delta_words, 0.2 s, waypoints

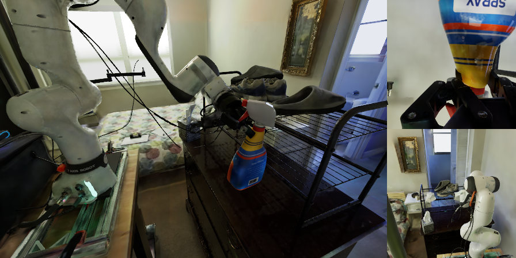R 168 207 393, 39 32 -86, 89 12 45, 42. Camera 528, -2 43 90, 100 5 0

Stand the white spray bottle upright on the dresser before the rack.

R right 1 down 29 near 1 tipnear 4 cw 2 tipright 1 close 38
